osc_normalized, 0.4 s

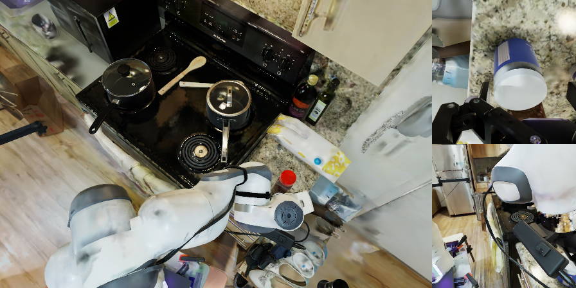R 409 -352 19, 36 -1 -93, 9 100 3, 87. Camera 76 -239 1007, 42 17 -89, 39 -92 1

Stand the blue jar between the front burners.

[0.046, -0.007, -0.127, -0.002, -0.006, 0.007, -0.99]
